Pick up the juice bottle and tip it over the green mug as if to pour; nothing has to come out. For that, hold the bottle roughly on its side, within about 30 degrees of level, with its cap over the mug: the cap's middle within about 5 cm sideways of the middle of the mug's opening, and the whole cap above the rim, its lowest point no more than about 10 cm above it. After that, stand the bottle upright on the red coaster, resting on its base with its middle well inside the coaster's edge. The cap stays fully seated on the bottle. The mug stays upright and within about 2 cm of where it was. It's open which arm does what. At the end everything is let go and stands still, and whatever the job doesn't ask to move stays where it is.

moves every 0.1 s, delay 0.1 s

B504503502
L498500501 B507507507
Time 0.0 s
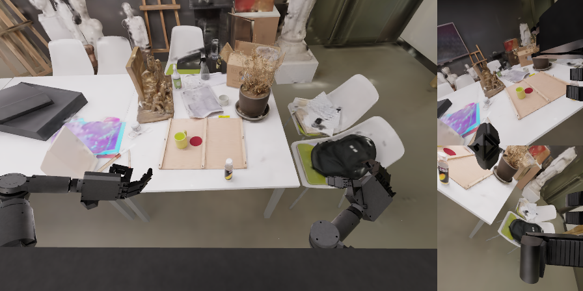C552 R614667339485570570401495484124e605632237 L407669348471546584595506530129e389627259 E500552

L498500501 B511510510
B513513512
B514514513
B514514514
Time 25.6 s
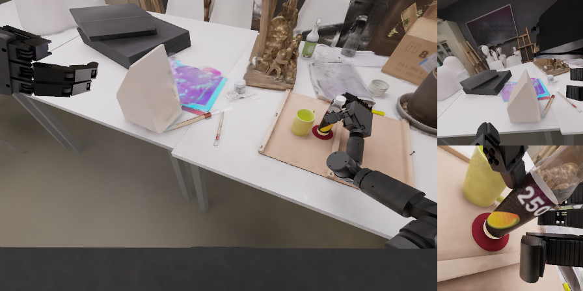C552 R613649405451564559424501435062e615614281 L406559348470546584595506531129e374577303 E500552

R500501500500500500529
R500500500500500500522
R500500500500500500508
hold
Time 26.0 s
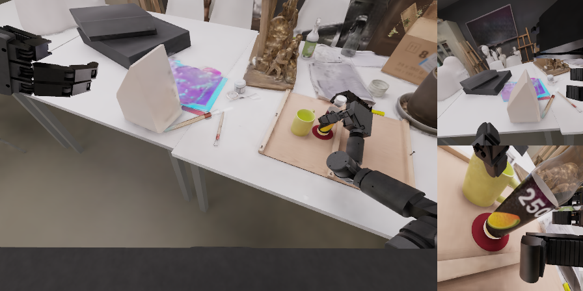C552 R613649405451564559424501435090e615614280 L406559348470546584595506531129e374577303 E500552

hold
hold
R504491495500500500533
R509482490500500500533
R514475484500500501513
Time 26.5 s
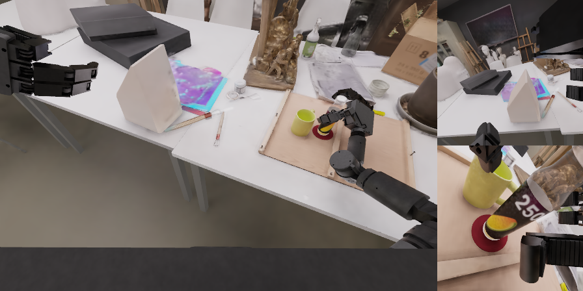C552 R614646403451564559424501435115e618616277 L406559348470546584595506531129e374577303 E500552

R516469481
R518466479
R519463477
R516467480
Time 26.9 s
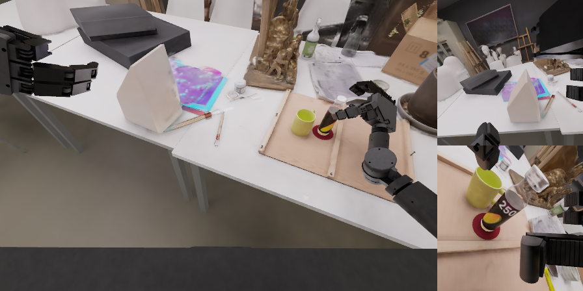C552 R621632395451564559423501436121e629619264 L406560348470546584595506531129e374577303 E500552

R513473483
R508486490
R501498498
hold
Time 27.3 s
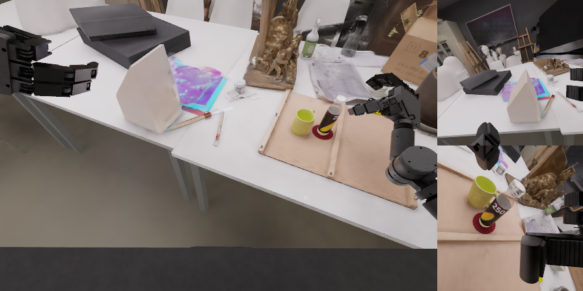C552 R626622389451564559423501436121e636618258 L406559348470546584595506531129e374577303 E500552

hold
hold
hold
hold
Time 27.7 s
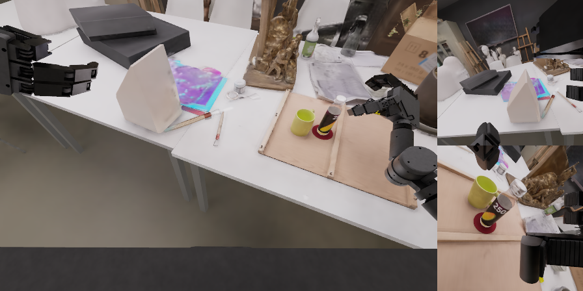C552 R626622389451564559423501436121e636618258 L406559348470546584595506531129e374577303 E500552

hold
hold
hold
hold
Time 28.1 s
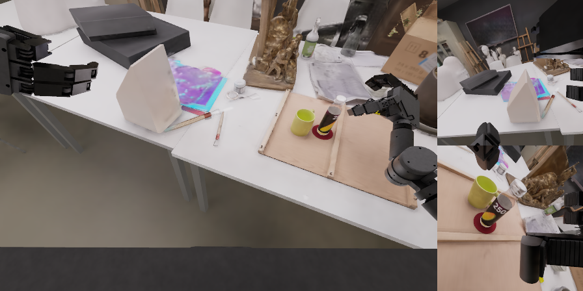C552 R626622389451564559423501436121e636618258 L406559348470546584595506531128e374577303 E500552

hold
hold
hold
hold
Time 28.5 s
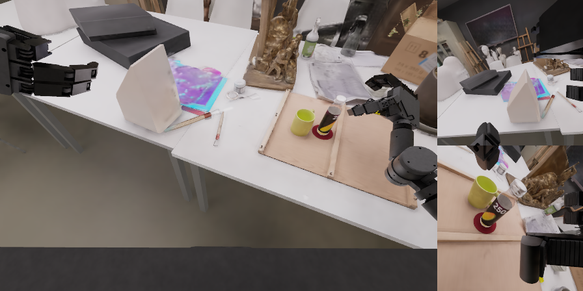C552 R626622389451564559423501436121e636618258 L406559348470546584595506531128e374577303 E500552

done
